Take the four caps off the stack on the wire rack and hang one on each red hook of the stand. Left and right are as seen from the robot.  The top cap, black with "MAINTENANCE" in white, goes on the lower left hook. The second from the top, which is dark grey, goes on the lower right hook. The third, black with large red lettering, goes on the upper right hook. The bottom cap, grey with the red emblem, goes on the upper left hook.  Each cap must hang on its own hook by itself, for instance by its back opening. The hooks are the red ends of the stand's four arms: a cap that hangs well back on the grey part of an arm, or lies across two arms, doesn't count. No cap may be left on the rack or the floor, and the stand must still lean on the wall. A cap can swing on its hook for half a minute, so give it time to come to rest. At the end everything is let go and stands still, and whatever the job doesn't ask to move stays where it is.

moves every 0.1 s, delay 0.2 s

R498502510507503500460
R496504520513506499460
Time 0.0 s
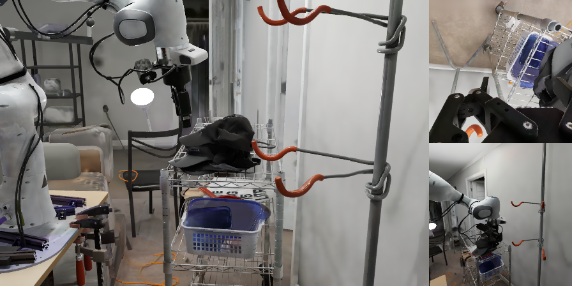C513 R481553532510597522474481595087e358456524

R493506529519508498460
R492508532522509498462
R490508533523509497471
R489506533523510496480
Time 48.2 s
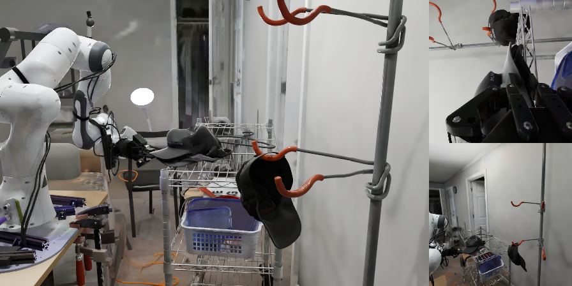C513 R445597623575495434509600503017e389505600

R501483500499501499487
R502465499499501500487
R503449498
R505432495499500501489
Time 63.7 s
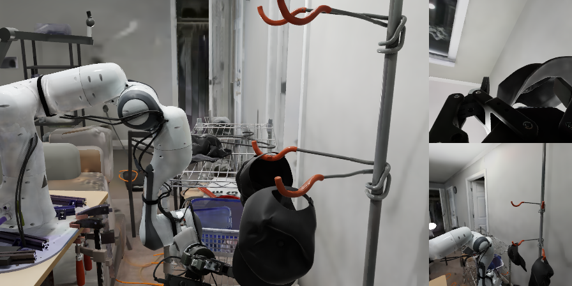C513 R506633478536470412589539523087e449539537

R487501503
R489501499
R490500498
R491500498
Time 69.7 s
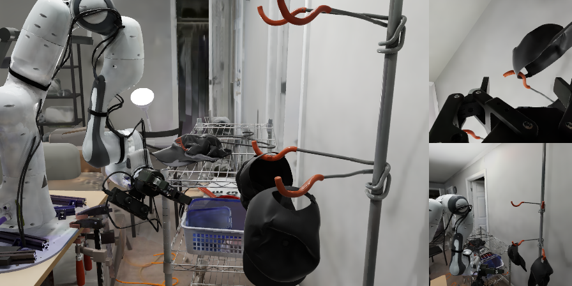C513 R481592501566499425558563551087e418474541

R499478539505491506500
R497479540506492506500
R495479546507492507500
R497479538505494505500
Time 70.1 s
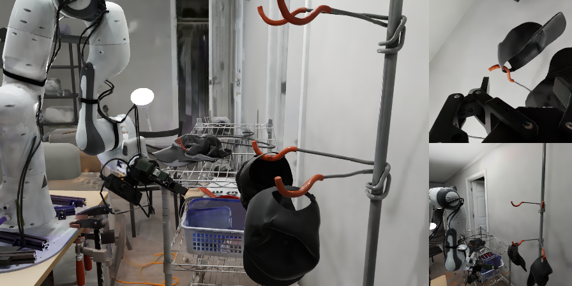C513 R479590512572511432547564560087e406466541

R497477540505493505500
R497478541506493505500
R495479546507492507500
R498479537505494504500
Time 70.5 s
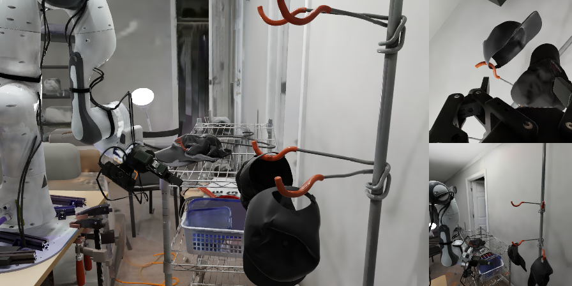C513 R475588523575522438537563568087e393461540

R498477538504494504500
R497478540504494504500
R495480547504494506500
R498481538503495504500
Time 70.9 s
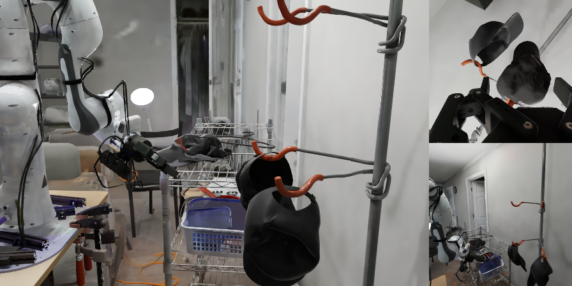C513 R472586534577532445528561574087e381457539

R498481539502496504500
R498482541502496504500
R497483547502496506500
R501484539501496504500
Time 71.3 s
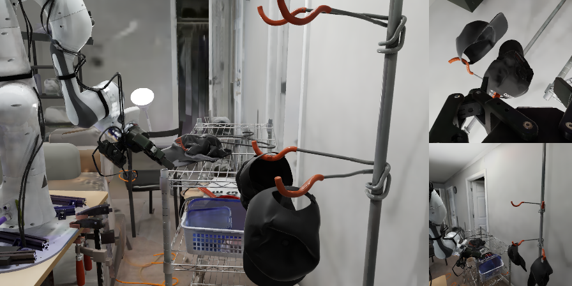C513 R469584545577540450520559578087e372456538

R502484541501497504500
R501486543500498505500
R499487550500498506500
R502487542500498504500
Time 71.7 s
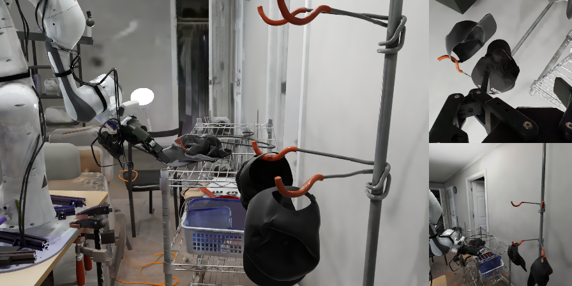C513 R466583556576546453514559580087e368456537

R501489543499498504500
R500491544498499505500
R498493550497500506500
R500494542497500505500
